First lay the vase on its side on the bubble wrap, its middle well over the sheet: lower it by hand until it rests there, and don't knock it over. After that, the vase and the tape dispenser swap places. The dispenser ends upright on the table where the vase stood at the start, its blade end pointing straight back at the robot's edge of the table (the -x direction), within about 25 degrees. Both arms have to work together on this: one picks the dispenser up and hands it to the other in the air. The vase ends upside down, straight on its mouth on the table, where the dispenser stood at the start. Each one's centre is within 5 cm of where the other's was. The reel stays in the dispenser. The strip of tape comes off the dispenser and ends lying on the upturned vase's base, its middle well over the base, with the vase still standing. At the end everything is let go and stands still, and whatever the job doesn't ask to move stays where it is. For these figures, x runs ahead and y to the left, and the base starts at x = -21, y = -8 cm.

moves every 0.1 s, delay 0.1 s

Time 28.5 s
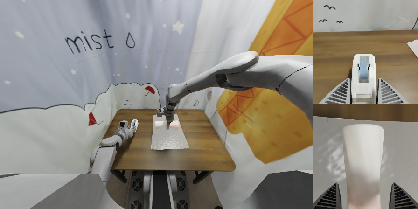C538 R524662381501598519501481598087e575531322 L447658374508559580599500490041e438597222 E500539

R498508500500500501488 L500502502500500500488
R498503500500500501488 L499500502501500500488
R500501500500500500488 L500499502501500500488
R500501499500500500488 L499500501500500500488
R500501499500500500488 L499501500499500500489
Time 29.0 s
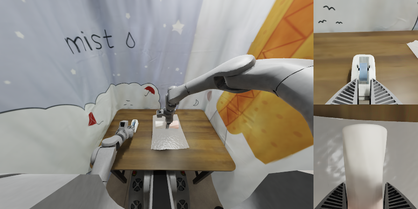C538 R523664381500598520501480598064e575532322 L447658375508558581599500490015e438597223 E500539

R500501499500500500488 L500501500500500500492
R500501499500500500494 L500501500500500500493
R500501499500500500494 L500500500500500500495
R500501499500500500494 L500500499500500500495
R500485499500500500504 L500488499500500500504
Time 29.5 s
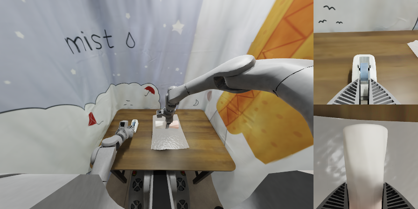C538 R523664381500598520501480598063e575531322 L447658375508559581599500490013e438597223 E500539

R500470499 L500475500
R500460502 L500469500
R500458504 L500468500
R500474503 L499480501
R500488503e503497499 L499491501
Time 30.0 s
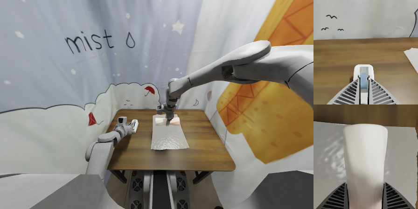C538 R523650381500598520500480598063e578524323 L447646374509559580599499490013e438597223 E500539

R500497500 L499498501
L499498501
hold
hold
hold
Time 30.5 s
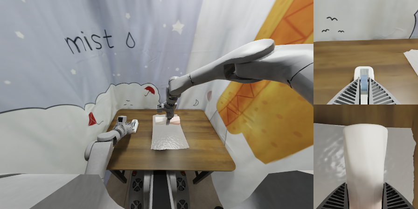C538 R523649381500598520501480598063e579523322 L446646374508559580599500490013e438597223 E500539

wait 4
R499498503503502501500
R498497505505503502500
R497497505510506505500
R496495509515509507500
R499496508516511508500
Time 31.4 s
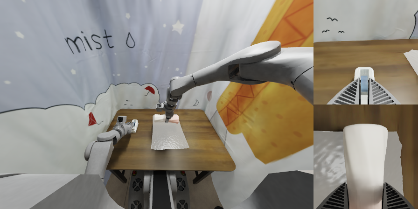C538 R521646386496593536510465593063e584527320 L446646375508559581599500490013e438597223 E500539

R499497507517511508500
R499498507517511509500
R498499506517511509500
R496498507517511509500e512543481
R494499506517510509500e507546480
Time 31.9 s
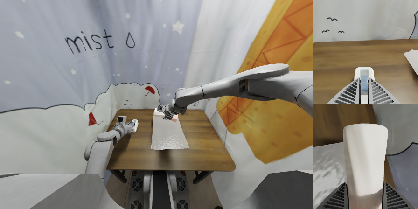C538 R519640394493574566534439572063e592543313 L446646375508559581599500490013e438597223 E500539

R495502504517510509500
R494500505517511509500
R497498506517511510500
R500499505517511511500e490589432
R529519489513513511500e501578421
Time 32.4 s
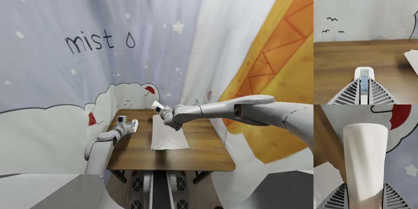C538 R515630405495545589556427540063e593566298 L446646375508559581599500490013e438597223 E500539

R544531477510514513500e509556422
R550529474508513515500
R551520479508513516500
R556513484510513516500e509518442 L503494500
R555514482510513516500 L506488501
